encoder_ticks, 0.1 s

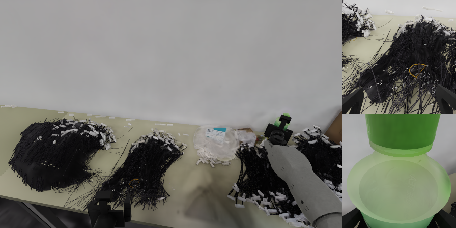R joints -30 -26 16 57 -38 -6 -33, 827 -514 114, 79 -55 -25, -57 -82 0, 63. L joints -31 5 3 -127 5 25 -1, 451 259 124, 95 2 -32, 2 -100 -2, 87. Torso joints -310. Base. Camera 153 59 729, 79 0 -61, 1 -100 0
1702,1758,2232,2693,1614,1978,1669,63,1700,2103,2087,604,2108,2336,2035,87,-310,0,0,2048

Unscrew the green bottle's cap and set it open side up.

1702,1756,2231,2698,1613,1976,1670,21,1700,2103,2087,604,2108,2336,2035,87,-310,0,0,2048
